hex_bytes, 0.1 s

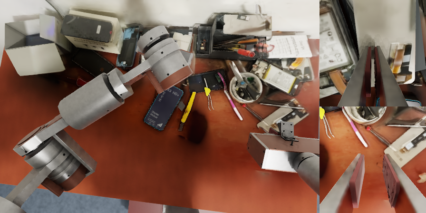R 249 519 -11, 3 94 35, 100 0 -10, 20. L -15 615 240, 9 97 24, 93 1 -36, 3. Camera 661, -8 99 12, 100 8 0

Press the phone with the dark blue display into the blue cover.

800800800800800800C697FC80380B800800800FA1
